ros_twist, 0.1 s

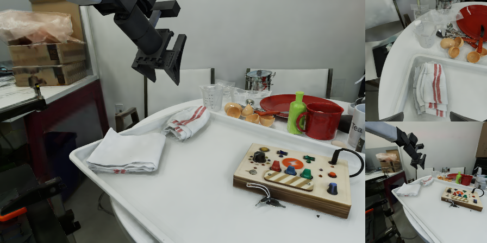R 563 145 177, 71 20 -68, 27 -96 -1, 74. Camera 191 -365 324, 59 71 -39, 75 -66 -5

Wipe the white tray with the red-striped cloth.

twist: {linear: {x: -0.002, y: -0.004, z: 0.003}, angular: {x: 0.00, y: 0.00, z: 0.00}}
gripper: {position: 0.074}
